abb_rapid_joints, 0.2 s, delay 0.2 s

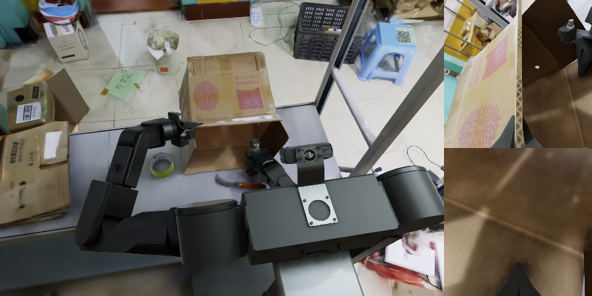R joints -2 0 32 -87 -1 -10 28, 420 18 15, 80 33 -50, 38 -92 0, 0. L joints 26 -47 -20 102 -11 -57 23, 421 186 242, 33 -88 -35, -68 3 -73, 2. Camera -194 203 1113, 51 -7 -86, -15 -99 0
T_ROB_R: MoveAbsJ [-1.5,0.2,32.1,-86.5,-1.2,-10.2,27.6], vmax, fine, tool0;
T_ROB_R: g_MoveTo 0.0;
T_ROB_L: MoveAbsJ [26.0,-47.2,-20.0,101.7,-10.6,-56.6,22.9], vmax, fine, tool0;
T_ROB_L: g_MoveTo 2.3;

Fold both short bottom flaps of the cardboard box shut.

T_ROB_R: MoveAbsJ [-1.5,0.4,32.0,-86.5,-1.4,-10.1,28.2], vmax, fine, tool0;
T_ROB_L: MoveAbsJ [23.4,-51.6,-18.4,101.0,-14.0,-52.6,28.6], vmax, fine, tool0;
T_ROB_L: g_MoveTo 0.0;
